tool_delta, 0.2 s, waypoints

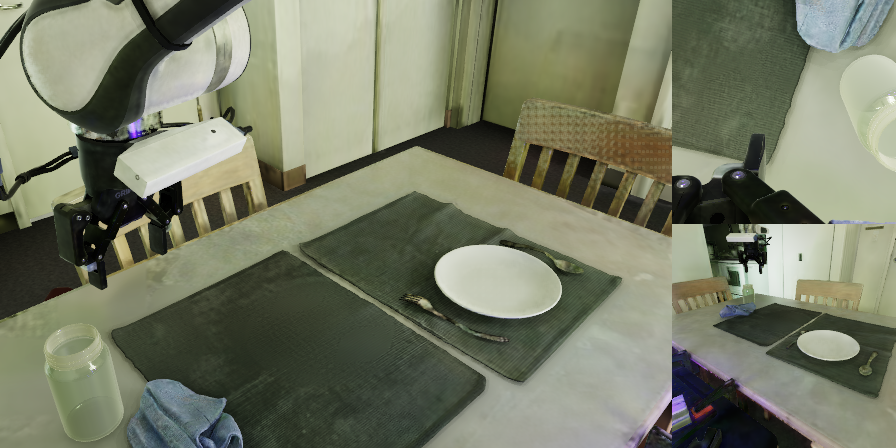R -229 367 533, -9 100 1, -52 -4 -85, 81. Camera 565, 0 50 86, 100 0 0

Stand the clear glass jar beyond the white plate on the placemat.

R469523514501493500501
